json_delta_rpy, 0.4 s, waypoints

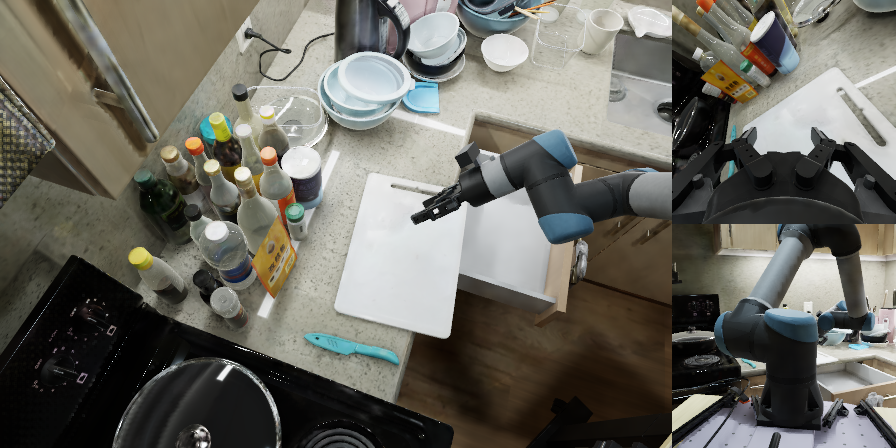R 728 3 97, 43 62 -65, 26 -78 -57, 85. Camera 495 427 901, 36 -29 -88, -64 -76 -1

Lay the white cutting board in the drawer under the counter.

{"arm": {"position": {"x": -56.1, "y": -75.3, "z": -4.3}, "rotation": {"roll": 21.7, "pitch": 23.5, "yaw": 0.5}}}
